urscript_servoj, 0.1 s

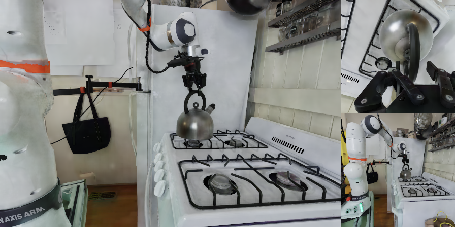R joints 3 3 21 -109 -5 124 14, 584 242 263, 23 5 -97, -19 98 1, 57. Camera 159 -394 290, 41 90 -17, 91 -41 3
servoj([0.0493, 0.0553, 0.3648, -1.8982, -0.0861, 2.1720, 0.2517])
rq_move(90)

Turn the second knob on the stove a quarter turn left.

servoj([0.0483, 0.0499, 0.3619, -1.8969, -0.0825, 2.1706, 0.2524])
rq_move(88)
